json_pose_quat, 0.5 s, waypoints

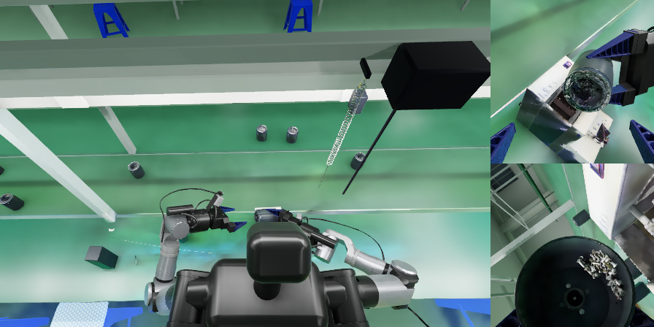R 350 -33 218, 57 78 -24, -55 15 -82, 69. L 336 91 271, 33 -83 -44, -74 -52 42, 103. Camera -107 36 1345, 55 2 -83, 0 -100 -3
{"right": {"position": [0.350, -0.033, 0.218], "rotation": [0.614, -0.651, 0.446, -0.021], "gripper": 0.069}, "left": {"position": [0.336, 0.091, 0.271], "rotation": [0.393, 0.798, -0.293, 0.351], "gripper": 0.103}}

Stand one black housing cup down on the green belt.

{"right": {"position": [0.353, -0.045, 0.219], "rotation": [0.667, -0.562, 0.487, 0.055], "gripper": 0.047}}
